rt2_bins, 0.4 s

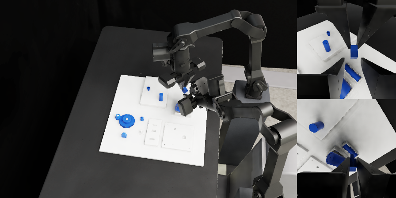R 298 -165 98, -12 12 -98, -73 -68 1, 8. L 274 -137 87, 59 -61 -52, -72 -69 -1, 28. Camera 321 694 1096, 8 -61 -79, -99 -13 0

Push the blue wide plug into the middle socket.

0 128 128 128 128 128 128 249 131 125 129 128 128 128 173
